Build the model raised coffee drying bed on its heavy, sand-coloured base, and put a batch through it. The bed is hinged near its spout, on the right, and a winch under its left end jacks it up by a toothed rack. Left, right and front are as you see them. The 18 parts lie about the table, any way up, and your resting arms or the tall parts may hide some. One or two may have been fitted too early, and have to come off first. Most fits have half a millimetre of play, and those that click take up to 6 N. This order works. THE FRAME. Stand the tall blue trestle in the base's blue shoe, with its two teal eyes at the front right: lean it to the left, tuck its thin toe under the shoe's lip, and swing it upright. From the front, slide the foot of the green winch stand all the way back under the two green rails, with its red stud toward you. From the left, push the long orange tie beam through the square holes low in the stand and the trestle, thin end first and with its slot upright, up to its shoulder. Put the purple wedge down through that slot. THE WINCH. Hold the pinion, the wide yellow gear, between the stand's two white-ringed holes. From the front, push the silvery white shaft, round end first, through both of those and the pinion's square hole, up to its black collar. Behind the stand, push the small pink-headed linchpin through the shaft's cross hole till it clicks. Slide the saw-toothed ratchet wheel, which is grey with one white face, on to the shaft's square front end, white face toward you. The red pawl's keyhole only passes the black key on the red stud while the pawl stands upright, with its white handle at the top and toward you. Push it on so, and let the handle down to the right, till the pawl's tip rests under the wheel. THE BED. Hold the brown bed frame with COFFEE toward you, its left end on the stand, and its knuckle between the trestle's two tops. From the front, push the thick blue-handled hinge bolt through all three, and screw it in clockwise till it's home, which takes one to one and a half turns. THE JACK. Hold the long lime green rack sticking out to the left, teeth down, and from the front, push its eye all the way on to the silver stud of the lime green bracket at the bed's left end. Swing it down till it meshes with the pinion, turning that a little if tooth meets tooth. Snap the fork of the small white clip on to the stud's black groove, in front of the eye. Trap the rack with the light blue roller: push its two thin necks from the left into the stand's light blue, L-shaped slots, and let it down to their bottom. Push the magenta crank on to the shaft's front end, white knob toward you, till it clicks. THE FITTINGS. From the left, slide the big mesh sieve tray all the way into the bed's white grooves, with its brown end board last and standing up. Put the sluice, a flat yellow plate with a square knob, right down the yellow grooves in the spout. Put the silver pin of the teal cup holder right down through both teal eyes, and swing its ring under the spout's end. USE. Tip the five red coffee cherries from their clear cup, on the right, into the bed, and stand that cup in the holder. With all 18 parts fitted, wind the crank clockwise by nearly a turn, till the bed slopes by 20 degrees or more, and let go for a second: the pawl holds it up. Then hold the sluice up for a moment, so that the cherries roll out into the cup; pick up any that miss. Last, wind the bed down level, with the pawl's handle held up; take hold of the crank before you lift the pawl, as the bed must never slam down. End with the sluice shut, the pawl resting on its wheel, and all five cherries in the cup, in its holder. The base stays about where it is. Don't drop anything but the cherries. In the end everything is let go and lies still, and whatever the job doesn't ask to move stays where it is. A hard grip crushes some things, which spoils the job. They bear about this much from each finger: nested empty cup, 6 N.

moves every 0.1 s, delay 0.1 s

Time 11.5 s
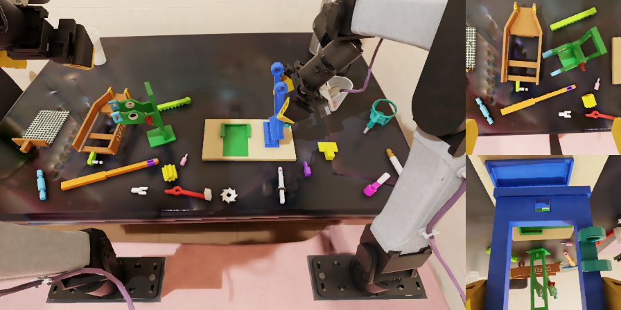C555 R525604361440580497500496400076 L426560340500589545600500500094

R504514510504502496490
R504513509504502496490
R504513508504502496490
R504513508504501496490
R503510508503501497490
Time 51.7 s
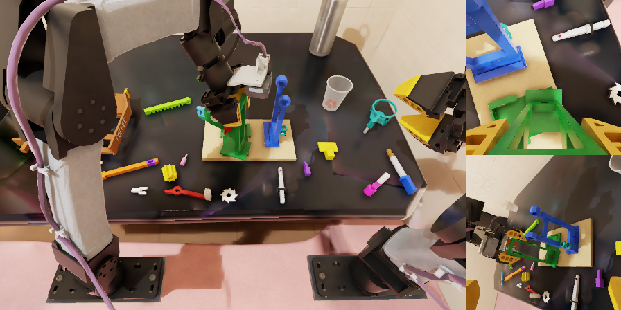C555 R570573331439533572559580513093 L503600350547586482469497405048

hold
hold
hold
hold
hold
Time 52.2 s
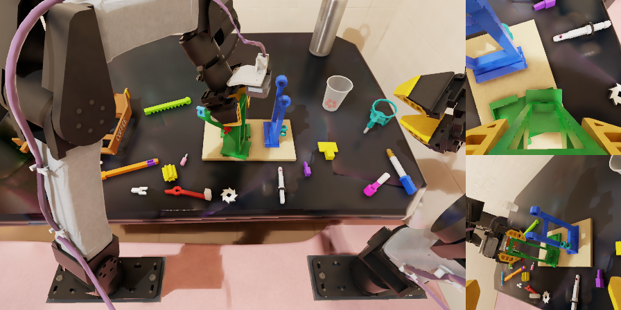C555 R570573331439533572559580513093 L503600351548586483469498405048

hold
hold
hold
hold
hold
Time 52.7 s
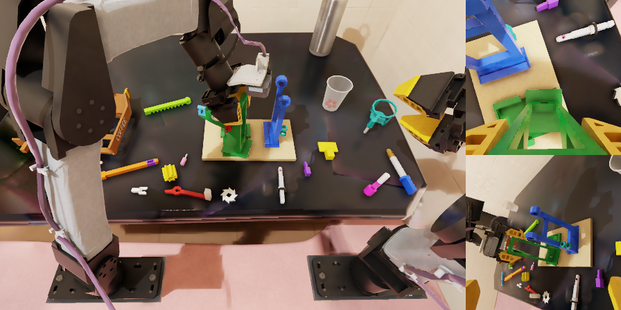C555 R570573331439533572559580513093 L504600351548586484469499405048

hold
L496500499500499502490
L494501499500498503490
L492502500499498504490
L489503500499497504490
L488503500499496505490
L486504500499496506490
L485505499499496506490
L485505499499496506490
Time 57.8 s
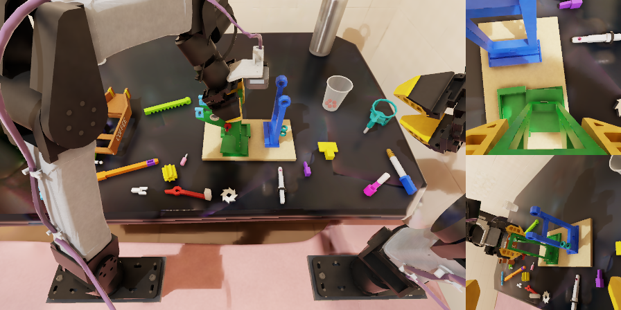C555 R570573331439533572559580513093 L502600354550586490487496401048

L485504498503509505490
L484504497502508505490
L484504496500506505490
L483505497500506506490
L485505500500501506490
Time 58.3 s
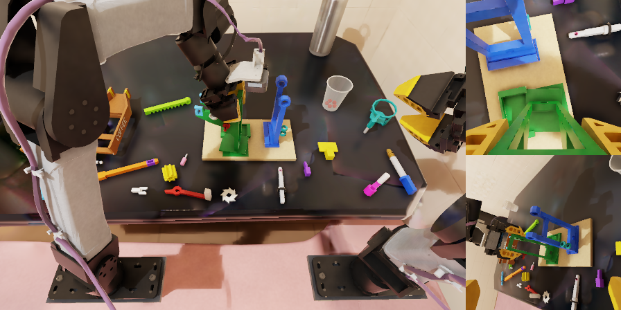C555 R570573331439533572559580513093 L502600354549587489480499402048

L487505503500496506490
L487505503500495506490
L487505506501491506490
L488505508501488506490
L489504511502485506490
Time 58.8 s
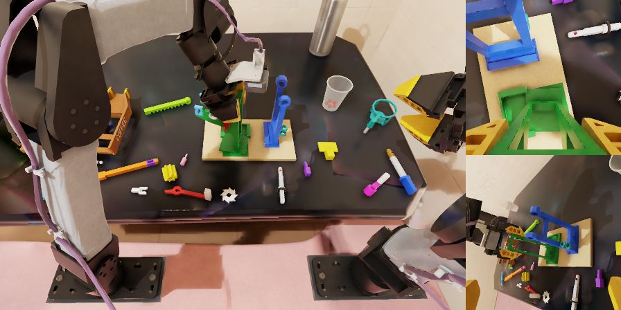C555 R570573331439533572559580513093 L502600354549587489481498402048

L491504513503483505490
L491504515504482505490
L492503516506482504490
L492503516506485504490
L492503513507490504490
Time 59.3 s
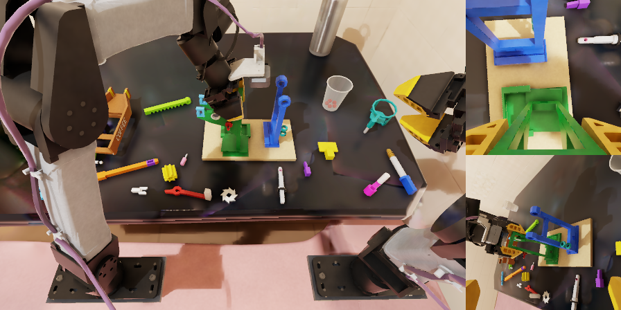C555 R570573331439533572559580513093 L503600357549587496497497400048

L493502508506494503490
L500500500500500500490
L500500500500500500490
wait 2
L500499502501501500490
L500499505502501500490
L500498507503501500490
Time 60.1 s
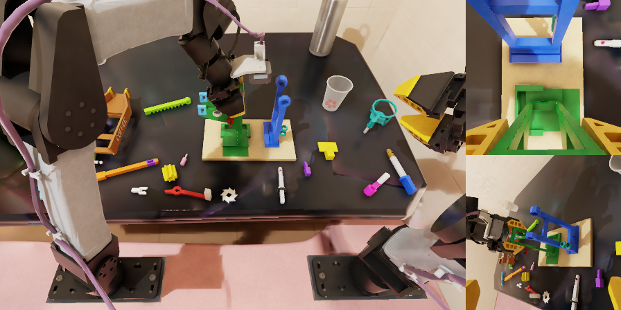C555 R570573331439533572559580513093 L503600360549587500500500400048

L500498510504501500490
L500497512505501500490
L500497512505501500490
L500496513506502499490
L500496515507502499490
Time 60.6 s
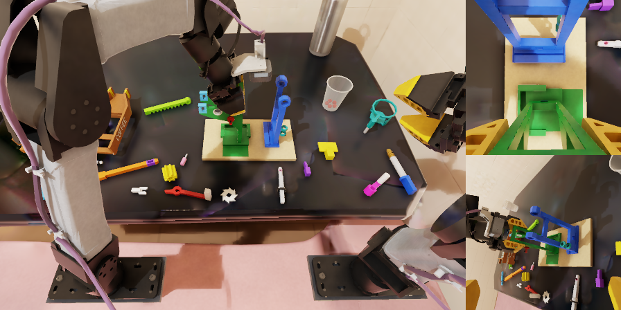C555 R570573331439533572559580513093 L503600361549587500501500400048

L500495517508502499490
L500495516508502499490
L501494518508502499490
L501493520509502499490
L501493522510502499490
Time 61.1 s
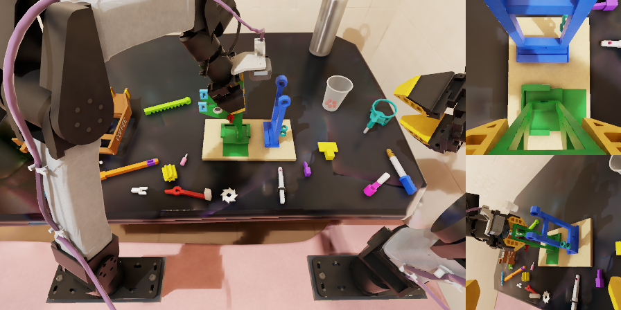C555 R570573331439533572559580513093 L503600363548588501501500400048

L501493520510502499490
L501492522511502498490
L501491525512502498490
L501491525512502498490
L501491525512501498490
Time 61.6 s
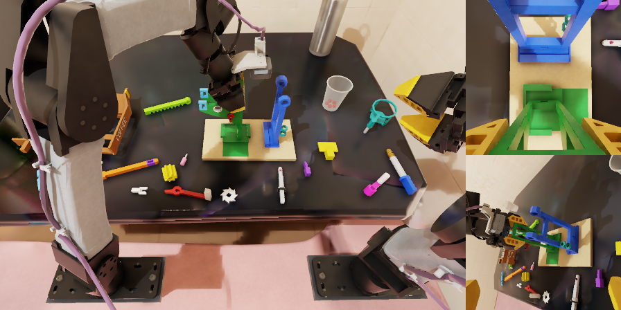C555 R570573331439533572559580513093 L503600363548588500501500400048

L501491525512501498490
L501491525513501497490
L501491525513501497490
L501491524513501497490
L501491525513501497490
L501491525513501497490
L501491524513501497490
L501494516508501498490
L500496507504500499490
L501498503502501500490
L501500499500501500490
L501500499501501500525
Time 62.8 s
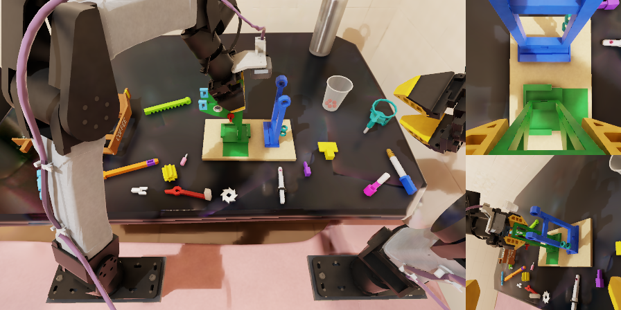C555 R570573331439533572559580513093 L503600363548588500501499400048

L501499499501501500525
L502499499500501500522
L502502489495502500500
L501502488495502500500
L502503488495502499500
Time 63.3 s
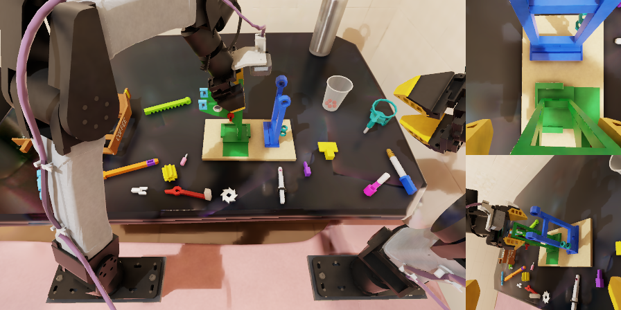C555 R570573331439533572559580513093 L503600366547588505502505400072

L499502486494502500500
L495500485493502500500
L491495482492502501500
L487490480491502501500
L483481480491501501500
L480475480491500501500
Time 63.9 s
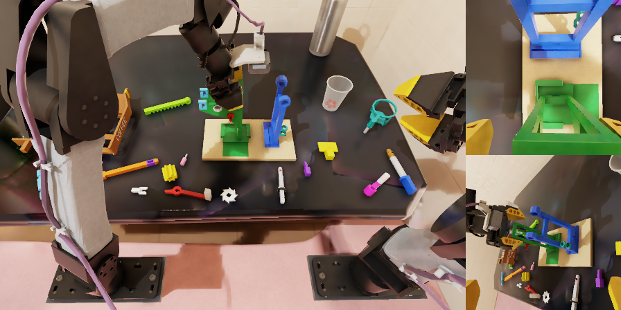C555 R570573331439533572559580513093 L501597366546589504500504400072

L481470484492498500500
L483467488492495499500
L478475490490489499470
L473485489486483500470
L464498489481474501484
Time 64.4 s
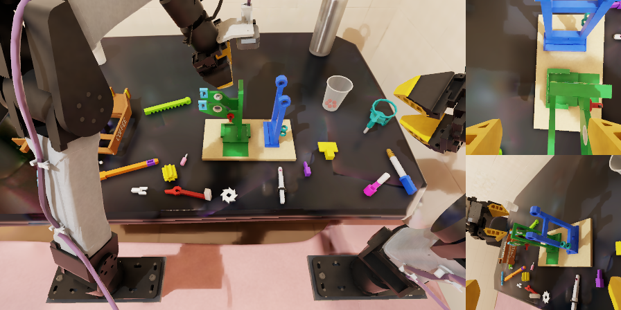C555 R570573331439533572559580513093 L494586370546588509509505401043

L457500491480467501500
L446503493478458501500
L437507492476450501500
L429512486474445500500
L426514483473441499500
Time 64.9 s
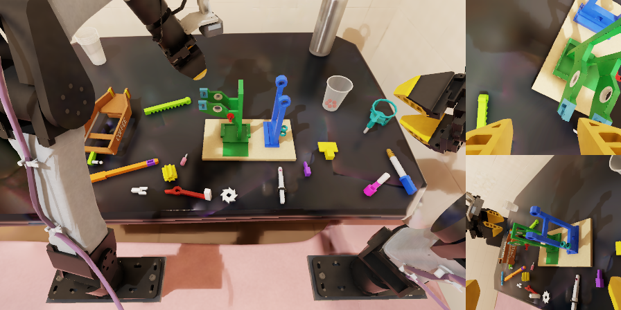C555 R570573331439533572559580513093 L471589374540591513557487419043

L427514478474440498500
L429514476476439498500
L433514471477439497500
L436514469479439497500
L439514465479439497500
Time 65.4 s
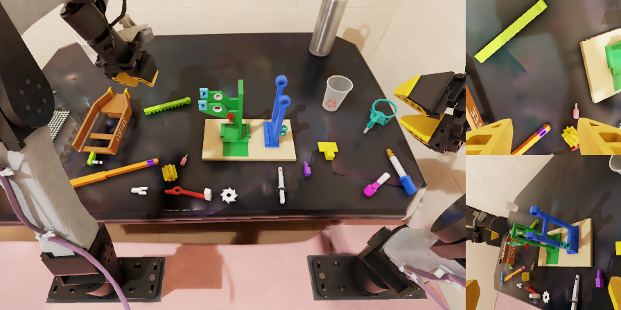C555 R570573331439533572559580513093 L440596369530594515595472487043

L441514461480438496500
L445515456481438496500
L448515453481438496500
L453515449482438496500
L456515448482437495500
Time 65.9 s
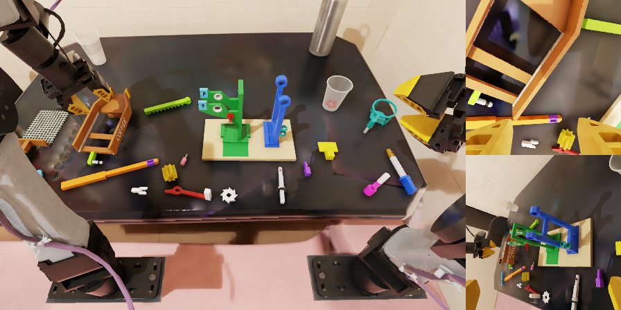C555 R570573331439533572559580513093 L414603357520597515574475562043

L461517443483437495500
L465516441483438495500
L473517441484442495500
L478516444486445495500
L485518449488451496500
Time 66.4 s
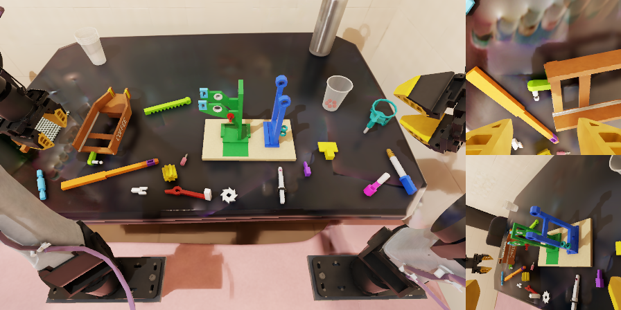C555 R570573331439533572559580513093 L396609338514598513509486599043

L489519454490457496500
L498523464492468497500
L505526471494477497500
L514524477494487496500
L519520481494493495500
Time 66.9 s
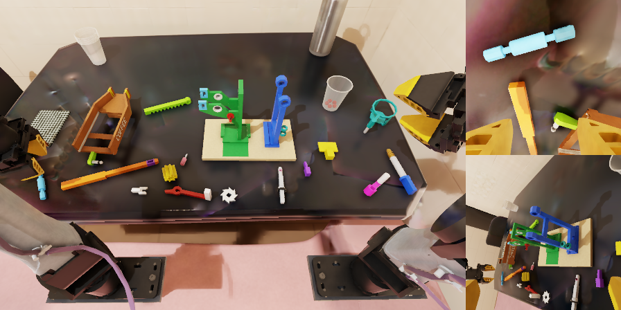C555 R570573331439533572559580513093 L391619327512599510472493596043

L517511485495496496500
L516507486495497496500
L515504487495498496500
L515504486495498496500
L516504485495498495500
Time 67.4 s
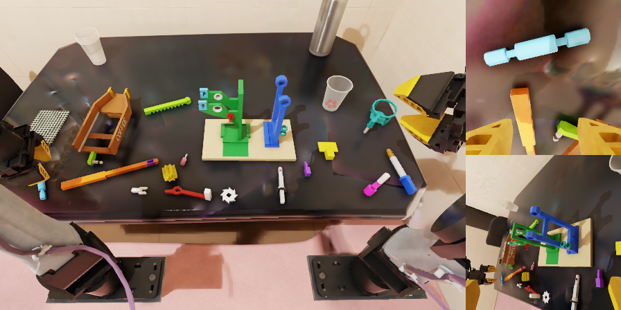C555 R570573331439533572559580513093 L391620327511599511470493595043

L516504485494498495500
L514502487495498496500
L510499490496499497500
L508498492497499498500
L506499495
